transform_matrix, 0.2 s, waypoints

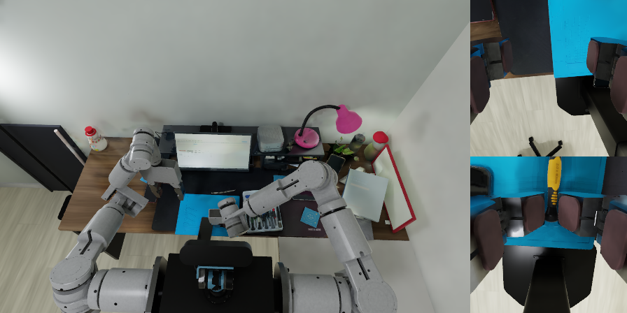R 368 5 21, 17 2 -99, 1 -100 -2, 18. L 440 271 207, 0 0 -100, -13 -99 0, 98. Camera -104 -39 1334, 57 1 -82, 3 -100 1
right matrix: 0.985 0.008 0.171 0.368 0.005 -1.000 0.018 0.005 0.171 -0.017 -0.985 0.021; gripper: 0.018
left matrix: 0.991 -0.131 -0.003 0.440 -0.131 -0.991 0.002 0.271 -0.003 -0.002 -1.000 0.207; gripper: 0.098

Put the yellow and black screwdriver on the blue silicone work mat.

right matrix: 0.985 -0.002 0.171 0.369 -0.004 -1.000 0.016 0.005 0.171 -0.017 -0.985 0.019
left matrix: 0.991 -0.130 -0.004 0.440 -0.130 -0.991 0.003 0.271 -0.004 -0.002 -1.000 0.207; gripper: 0.093
